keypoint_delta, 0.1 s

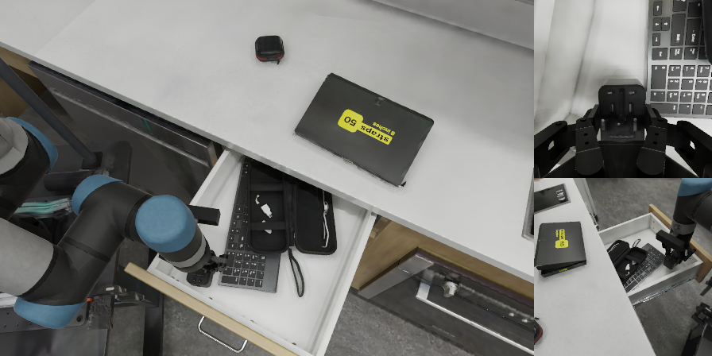R -146 748 167, 1 100 0, 99 0 -15, 46. Camera 653, 0 89 45, 100 0 0

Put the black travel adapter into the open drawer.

R500523501515501497484501502
